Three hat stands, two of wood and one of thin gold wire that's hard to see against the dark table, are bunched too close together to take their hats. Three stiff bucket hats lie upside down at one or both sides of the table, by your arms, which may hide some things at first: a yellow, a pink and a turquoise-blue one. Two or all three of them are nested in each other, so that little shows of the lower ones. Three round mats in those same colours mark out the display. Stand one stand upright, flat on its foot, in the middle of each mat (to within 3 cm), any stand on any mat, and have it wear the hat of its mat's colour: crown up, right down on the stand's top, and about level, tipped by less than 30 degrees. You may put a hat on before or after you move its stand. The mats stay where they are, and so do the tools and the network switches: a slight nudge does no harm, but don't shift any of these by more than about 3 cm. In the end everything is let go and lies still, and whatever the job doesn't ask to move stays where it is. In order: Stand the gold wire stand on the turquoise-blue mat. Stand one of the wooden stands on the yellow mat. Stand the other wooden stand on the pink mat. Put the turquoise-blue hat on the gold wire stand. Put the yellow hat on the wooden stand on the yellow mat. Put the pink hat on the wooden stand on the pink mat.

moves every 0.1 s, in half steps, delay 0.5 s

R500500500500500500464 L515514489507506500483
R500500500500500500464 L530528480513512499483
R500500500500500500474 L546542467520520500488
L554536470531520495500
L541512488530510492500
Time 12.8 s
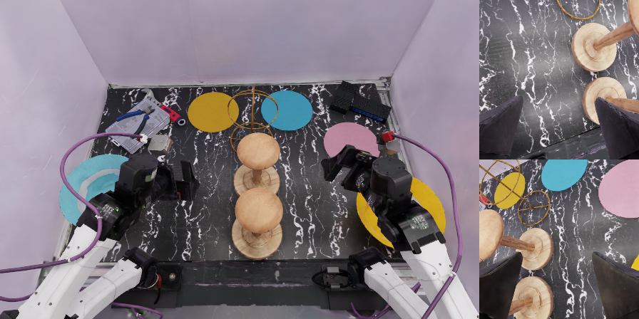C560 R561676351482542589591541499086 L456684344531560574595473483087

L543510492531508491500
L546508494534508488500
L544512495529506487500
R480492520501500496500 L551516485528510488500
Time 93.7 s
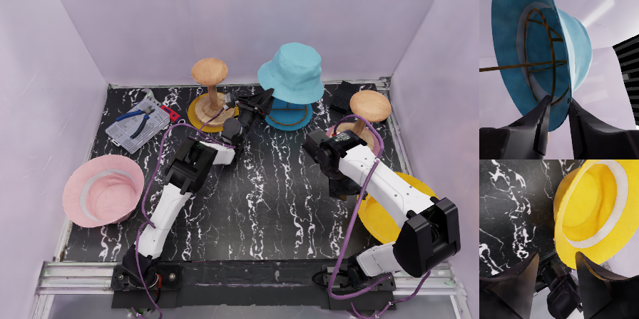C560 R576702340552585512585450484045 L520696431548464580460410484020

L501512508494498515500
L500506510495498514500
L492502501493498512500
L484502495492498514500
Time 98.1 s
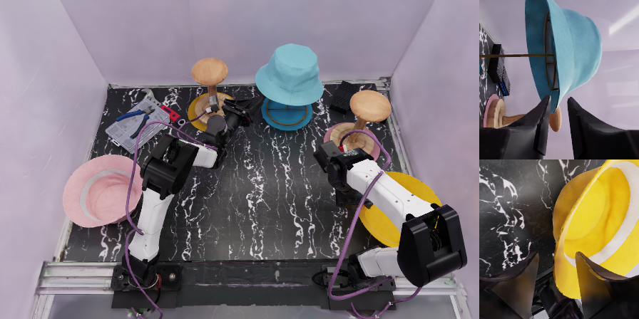C560 R584715339551585513585451484045 L510697424554486583480402497020

R492504501
R492482501
R493460500
R493432500
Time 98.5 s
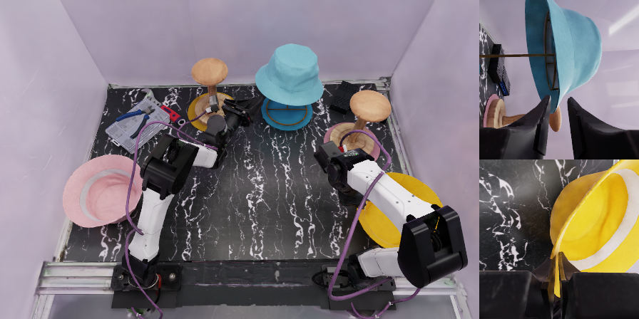C560 R585715338553584513585449486003 L510697424554486583480402497020

R494410501
R501426496
R505450486
R509476481494500495500
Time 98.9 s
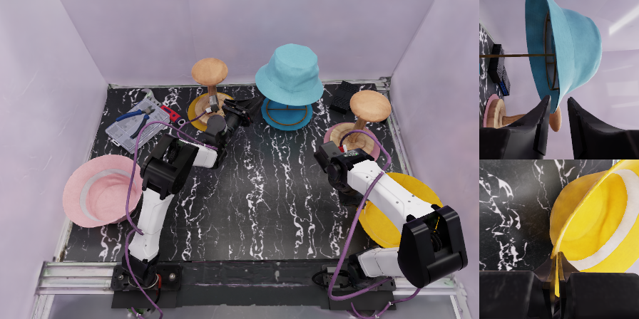C560 R585714338553584513585449486002 L510697424554486583480402497020

R506484485494500495500
R504484491
R504484495
R504486498
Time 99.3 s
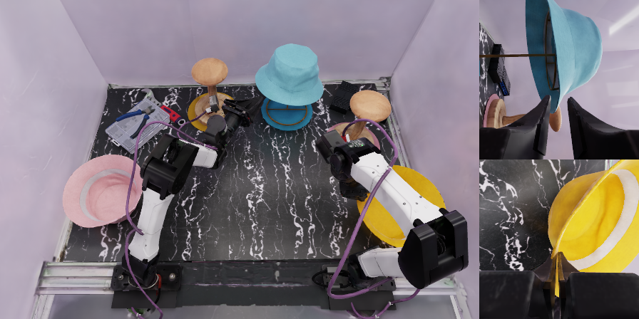C560 R583705341550585515586452484001 L510698424554486583480402497020

R502488501
R502494501
R502496501
hold
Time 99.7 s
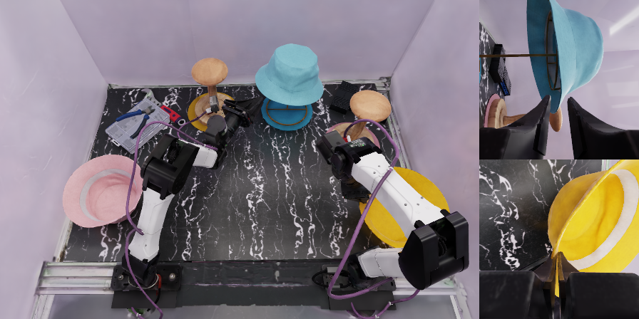C560 R584704339551585512586451485001 L510698424554487583480402497020

hold
hold
R491478519509498504500 L494502495495500506525
R481458536516496512500 L487506488491500516525
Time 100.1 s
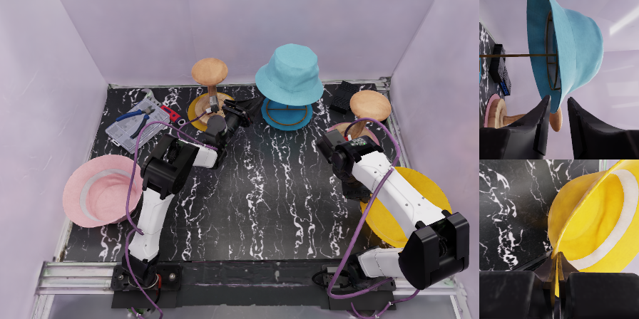C560 R584703338551585512585450485001 L510698424554487583480402497020

R468440551525494520500 L477508481487500525519
R461434553527494524500 L470494476486500532500
R462450539520492524500 L474464478495502531500
R452454535520492527500 L472452474495504534500
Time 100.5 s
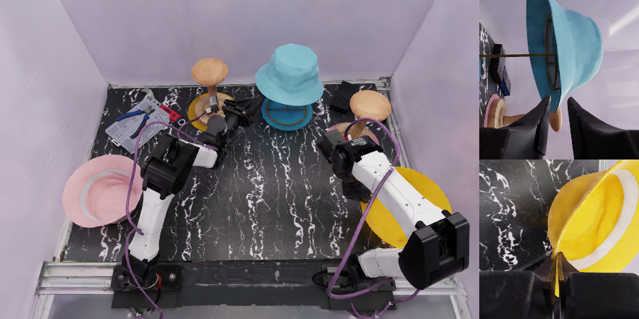C560 R584703338551585512585450485001 L510698424554487583480402497023

R444454533520492530500 L470468470492504539500
R446462530519492529500 L472488470489504536500
R436458533524494532500 L466498468485504541500
R426460533526494536500 L463502463484506545500
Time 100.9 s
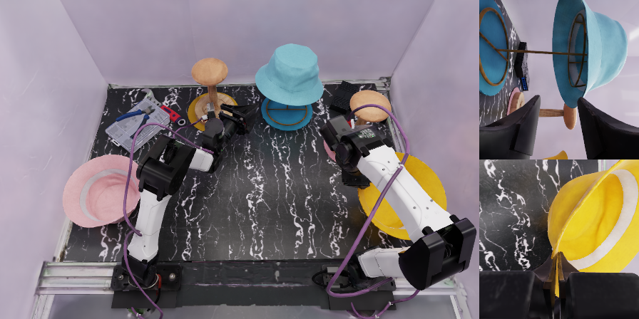C560 R580693346545586525589460478001 L506706421554501584491401507044

R433466531522496534500 L468502466486506539500
R425460535529496538500 L462496460485506541500
R420456538531498542500 L457498457484506543500
R425462535527498537500 L463504459485506538500
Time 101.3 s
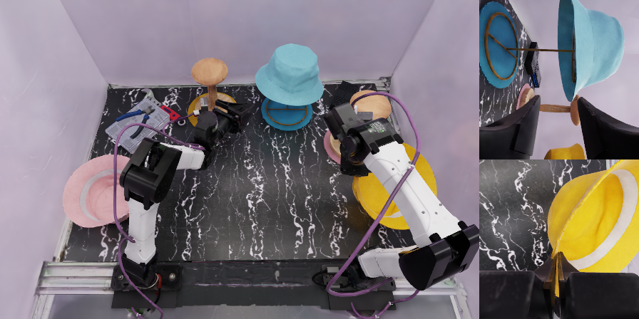C560 R575685350536587534593471476001 L502702418554511584504401511044

R418454542532498541500 L455502453485508541500
R414450544534498545500 L450506449483508544500
R422456540531498540500 L457508454485508538500
R417446543533498544500 L452502450483508540500
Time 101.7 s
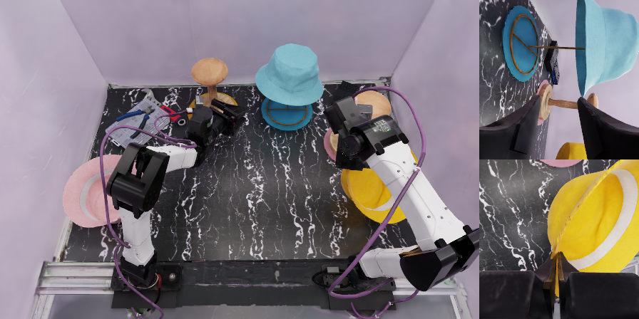C560 R568680353525587542596485475001 L497703414552527581521404518044

R411440547536498546500 L447500447483508544500
R419446543532496541500 L455498453485506538500
R413440548534496545500 L448488452486506539500
R409432550536496546500 L444480454488506541500
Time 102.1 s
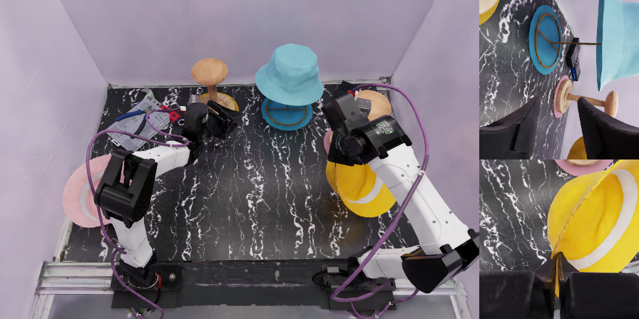C560 R560675356514584552596500473001 L491705409548541578537411525044

R417434546533496544500 L447474464490504537500
R412428552536496546500 L443466463492504539500
R410424558537496547500 L441466459492506541500
R417430553534494545500 L445468463492506539500
